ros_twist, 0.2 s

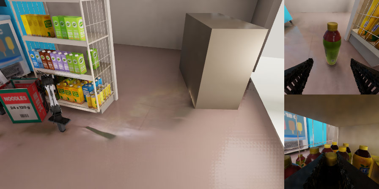R 409 -47 243, 81 51 27, 53 -85 0, 30. L 377 323 69, 90 -23 -38, -25 -97 0, 94. Camera -907 -1571 1074, 80 27 -53, 32 -95 0

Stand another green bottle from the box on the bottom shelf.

right_twist: {linear: {x: 0.000, y: 0.000, z: 0.004}, angular: {x: 0.01, y: 0.02, z: 0.01}}
right_gripper: {position: 0.024}
left_twist: {linear: {x: 0.000, y: 0.000, z: 0.000}, angular: {x: 0.00, y: 0.00, z: 0.00}}
left_gripper: {position: 0.094}
